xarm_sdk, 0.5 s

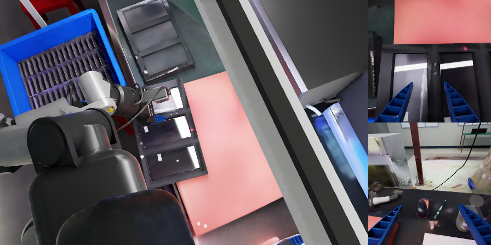R 437 -213 245, 95 15 -29, 15 -99 -1, 102. L 190 354 116, 57 -7 -82, -10 -99 1, 56. Camera 137 -8 1158, 10 27 -96, 94 -35 0
right.set_servo_cartesian([436.9, -213.3, 244.7, -177.1, -73.3, 5.8])
right.set_gripper_position(850)
left.set_servo_cartesian([189.8, 354.5, 116.1, 179.0, -35.2, -5.3])
left.set_gripper_position(462)

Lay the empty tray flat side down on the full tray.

left.set_servo_cartesian([193.1, 385.7, 160.8, 179.8, -35.0, -5.9])
left.set_gripper_position(467)
